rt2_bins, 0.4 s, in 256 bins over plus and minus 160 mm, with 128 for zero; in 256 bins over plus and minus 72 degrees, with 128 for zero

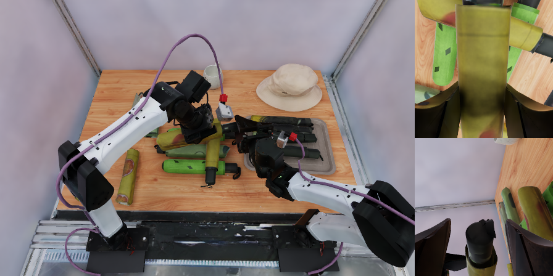R 325 -103 196, 98 14 -16, -16 -3 -99, 65. L 293 38 196, 18 -38 -91, -97 -22 -10, 43. Camera -110 -2 859, 51 1 -86, -1 -100 -2

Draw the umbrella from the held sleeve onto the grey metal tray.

0 127 151 120 125 130 130 91 128 128 128 128 128 128 186
